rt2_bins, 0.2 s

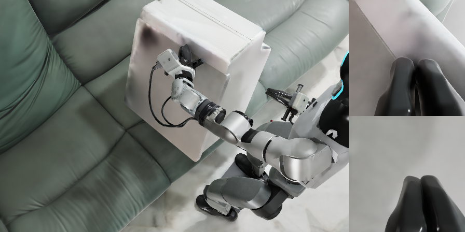R 187 -93 811, 98 18 0, 17 -91 38, 0. L 453 -7 892, 61 -77 -19, -50 -56 66, 0. Camera 47 502 1900, 26 -30 -92, -77 -64 -1

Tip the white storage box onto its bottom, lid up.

0 127 128 128 131 128 129 255 126 112 128 140 120 121 255
